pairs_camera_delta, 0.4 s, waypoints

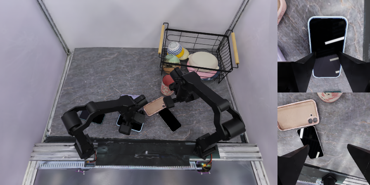R 225 62 925, 3 49 87, 94 -30 13, 86. L -50 171 969, 2 50 87, -29 83 -47, 50. Camera 949, -2 -49 -87

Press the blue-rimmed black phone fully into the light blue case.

R: position x=+0 y=+0 z=+0 | L: position x=-1 y=-4 z=-7 rotation rx=-0.2 ry=-0.3 rz=+0.0 grip=+1
